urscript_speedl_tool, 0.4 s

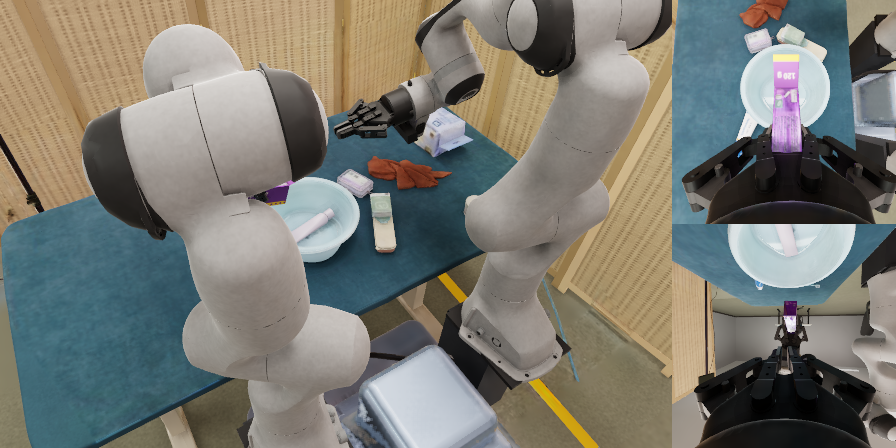R 17 649 911, -90 20 -38, 39 1 -92, 10. L -172 734 805, 28 95 14, 51 -2 -86, 37. Camera 942, 0 72 69, 100 0 0

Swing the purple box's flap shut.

speedl(in_tool([-0.032, 0.010, 0.062, 0.00, 0.00, 0.00]), a=5) # right
rq_move(225) # right
speedl(in_tool([0.016, 0.002, 0.006, 0.00, 0.28, 0.00]), a=5) # left
rq_move(144) # left
